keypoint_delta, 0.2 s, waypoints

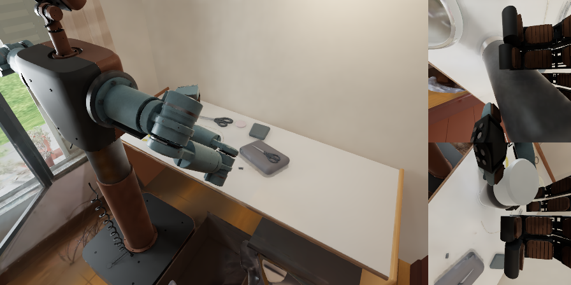R -150 674 1018, 0 100 0, -42 0 -91, 63, tips -68 -65 113, -91 -146 119, -63 -148 116, -14 -81 61, 5 -92 52. L -174 772 1021, 47 62 -63, 66 21 72, 91, tips -72 64 113, -98 173 112, -71 178 110, -12 82 62, 8 92 53. Camera 928, 0 67 75, 100 0 0

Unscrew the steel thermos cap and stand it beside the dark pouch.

R505501501473500456526499544t501500500i500501500m500500500r500500500l500500501 L500500500467489463534511536t500500500i500501500m500500500r500500500l500500500
